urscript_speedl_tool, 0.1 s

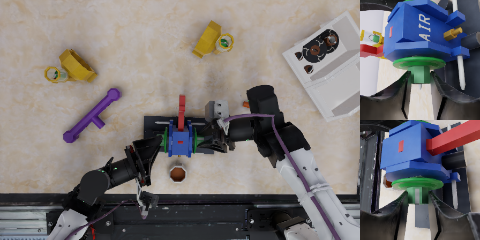R 74 688 -132, -92 36 -18, 4 52 86, 28. L -38 690 -142, 92 24 31, -1 80 -60, 28. Camera 783, 3 99 -11, 100 -3 0

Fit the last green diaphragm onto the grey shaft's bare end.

speedl(in_tool([0.003, 0.006, -0.003, 0.26, -0.02, 0.59]), a=5) # right
rq_move(255) # right
speedl(in_tool([0.000, 0.000, 0.000, 0.00, 0.00, 0.00]), a=5) # left
rq_move(255) # left
